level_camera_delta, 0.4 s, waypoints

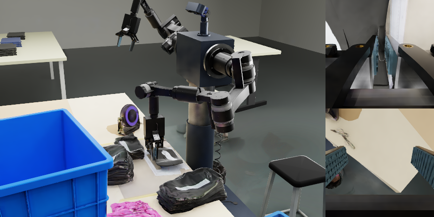R -235 446 2287, -28 96 -8, -85 -21 48, 84. L -41 840 1625, 0 100 0, -95 0 -31, 9. Camera 872, 0 34 94, 100 0 0

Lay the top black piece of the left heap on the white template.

R500500500500500500500 L500505500500500500520
